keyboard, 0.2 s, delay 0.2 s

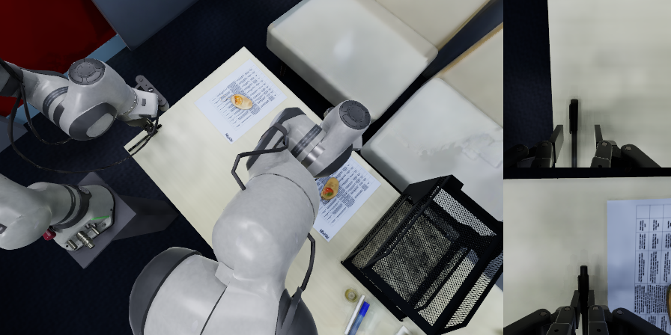R 205 814 198, 0 100 0, 70 0 -71, 11. L -349 805 293, 0 100 1, 69 1 -73, 39. Camera 852, 0 98 19, 100 0 0

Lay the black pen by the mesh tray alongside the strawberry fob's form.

R> x11 L> f1 x1
